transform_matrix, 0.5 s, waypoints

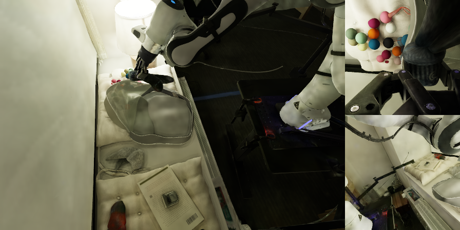R 764 -159 202, 49 -2 -87, -12 99 -9, 44. Camera 632 432 756, -3 -55 -84, -100 5 0
matrix: -0.862 -0.122 0.492 0.764 -0.151 0.988 -0.020 -0.159 -0.484 -0.091 -0.870 0.202; gripper: 0.044

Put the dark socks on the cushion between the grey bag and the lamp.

matrix: -0.839 -0.272 0.471 0.694 -0.337 0.939 -0.059 -0.235 -0.426 -0.208 -0.880 0.184; gripper: 0.004
